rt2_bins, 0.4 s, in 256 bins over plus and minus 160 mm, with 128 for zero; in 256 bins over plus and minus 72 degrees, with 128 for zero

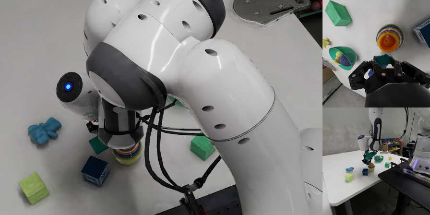R 502 153 68, 20 -34 -92, -1 94 -35, 55. Camera -180 300 1135, 53 -21 -82, -37 -93 0

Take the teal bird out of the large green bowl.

0 129 129 119 128 128 128 211
